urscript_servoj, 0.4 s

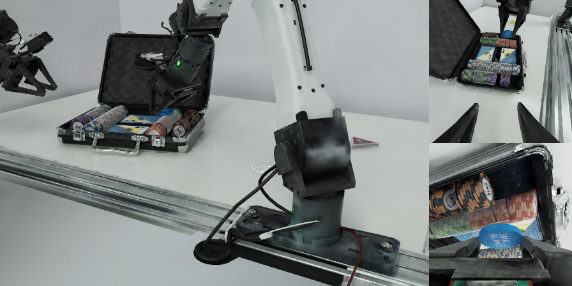R joints 52 119 88 -30 -18 -30, 271 26 84, 4 55 -83, -100 7 0, 49. L joints 8 51 23 -37 52 60, 187 293 114, 34 -75 -57, -91 -41 -1, 61. Camera -497 -514 318, 84 44 -32, 47 -88 1
servoj([0.9029, 2.0854, 1.5432, -0.5319, -0.3131, -0.5218]) # right
rq_move(124) # right
servoj([0.1310, 0.8916, 0.3959, -0.6439, 0.9110, 1.0436]) # left
rq_move(91) # left

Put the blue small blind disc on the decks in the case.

servoj([0.9819, 2.3138, 1.9209, -0.7468, -0.3604, -0.6623]) # right
rq_move(137) # right
rq_move(89) # left
